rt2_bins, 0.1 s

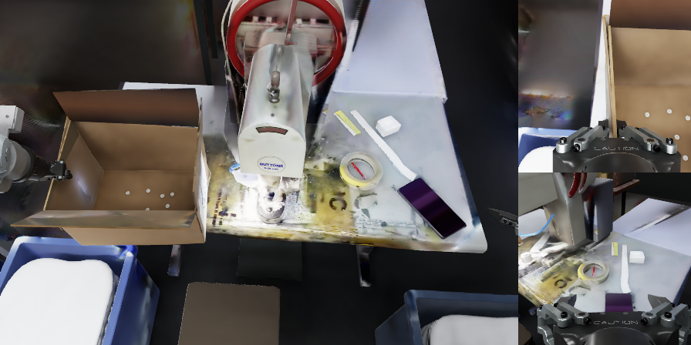R 422 -436 231, 76 34 -55, 40 -92 0, 101. L 643 461 151, 44 -5 -90, -14 -99 -1, 9. Camera 120 89 860, 56 -7 -83, -13 -99 0

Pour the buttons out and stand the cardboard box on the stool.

0 128 128 128 128 128 128 0 134 128 141 133 127 117 255
